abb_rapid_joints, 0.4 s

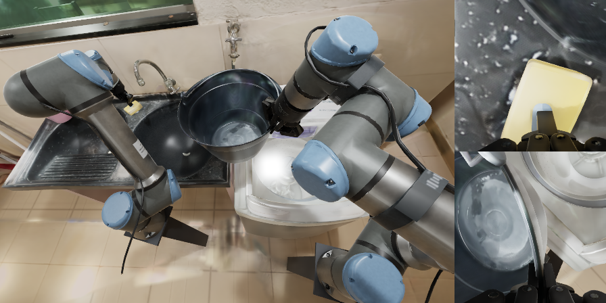R joints -31 -69 -112 -71 92 91, 315 -79 343, 13 30 -95, -51 -80 -32, 6. L joints -45 -123 -89 -58 90 231, 568 754 49, 0 1 -100, 12 99 1, 0. Camera -25 -95 819, 44 23 -87, 25 -96 -13
T_ROB_R: MoveAbsJ [-30.6,-68.7,-111.7,-71.1,92.3,91.4], vmax, fine, tool0;
T_ROB_R: g_MoveTo 6.1;
T_ROB_L: MoveAbsJ [-44.9,-123.1,-88.8,-57.7,90.1,231.1], vmax, fine, tool0;
T_ROB_L: g_MoveTo 0.0;

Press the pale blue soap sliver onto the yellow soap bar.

T_ROB_R: MoveAbsJ [-27.6,-71.8,-111.3,-68.1,91.2,94.2], vmax, fine, tool0;
T_ROB_R: g_MoveTo 0.4;
T_ROB_L: MoveAbsJ [-44.7,-120.2,-88.1,-62.0,90.2,231.3], vmax, fine, tool0;
T_ROB_L: g_MoveTo 40.1;
